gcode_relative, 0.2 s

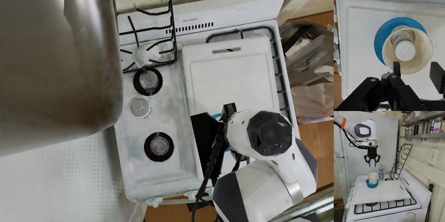R 445 120 260, 0 0 -100, 98 -17 0, 41. Camera 507 261 1095, 6 -2 -100, -38 -92 -1

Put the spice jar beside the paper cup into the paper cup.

M2
